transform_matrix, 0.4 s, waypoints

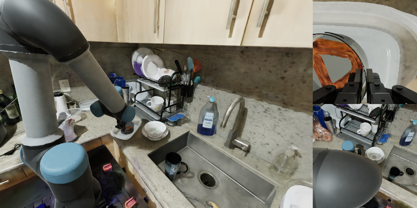R 337 265 56, 13 8 -99, -84 -52 -15, 5. Camera 3 -397 579, 63 66 -42, 73 -68 3
matrix: 0.527 -0.840 0.132 0.337 -0.850 -0.520 0.080 0.265 0.001 -0.154 -0.988 0.056; gripper: 0.005

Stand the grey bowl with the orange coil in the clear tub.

matrix: 0.527 -0.840 0.129 0.336 -0.850 -0.521 0.079 0.265 0.001 -0.152 -0.988 0.051; gripper: 0.002
